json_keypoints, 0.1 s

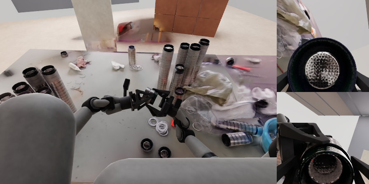R 477 5 307, 28 84 46, 82 -46 33, 79. L 474 10 305, 22 -97 3, -40 -6 92, 68. Base. Camera 64 62 771, 69 0 -72, 0 -100 0
{"right": {"points": [442.8, -95.7, 252.0, 435.8, 27.9, 290.9, 517.2, -17.4, 323.9]}, "left": {"points": [447.5, 126.7, 301.2, 456.7, 7.1, 345.0, 491.3, 12.4, 264.7]}, "base": [0.0, 0.0, 0.000]}

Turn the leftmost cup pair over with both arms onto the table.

{"right": {"points": [451.0, -83.1, 258.4, 444.1, 40.1, 297.6, 524.1, -4.2, 330.4]}, "left": {"points": [447.6, 126.8, 301.3, 460.1, 7.6, 337.2, 488.0, 11.9, 272.7]}}
